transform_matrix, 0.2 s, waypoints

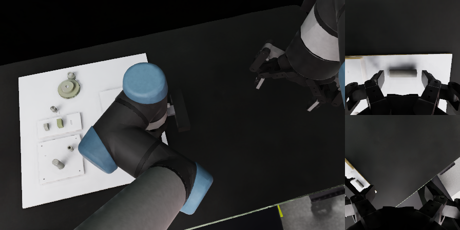R 334 -251 306, 1 1 -100, -67 -74 -2, 85. L 412 -20 34, 0 0 -100, -100 5 0, 64. Camera 149 4 760, 40 -11 -91, -26 -96 0
right matrix: 0.741 -0.671 0.013 0.334 -0.671 -0.741 0.010 -0.251 0.004 -0.016 -1.000 0.306; gripper: 0.085
left matrix: -0.049 -0.999 0.001 0.412 -0.999 0.049 0.002 -0.020 -0.002 -0.001 -1.000 0.034; gripper: 0.064

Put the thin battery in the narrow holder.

left matrix: -0.044 -0.999 0.000 0.412 -0.999 0.044 -0.004 -0.020 0.004 0.000 -1.000 0.033; gripper: 0.024
